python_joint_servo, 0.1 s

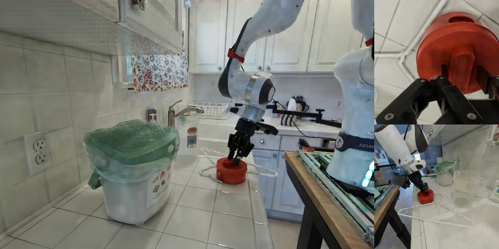R joints 10 14 -18 -154 105 163 -139, 363 -79 75, 28 16 -95, -49 87 0, 43. Camera 390 622 370, 22 -95 -22, -97 -23 1
arm.servo_j([0.181, 0.241, -0.306, -2.694, 1.837, 2.847, -2.419])
arm.gripper.move(0.043)

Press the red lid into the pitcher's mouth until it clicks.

arm.gripper.move(0.003)
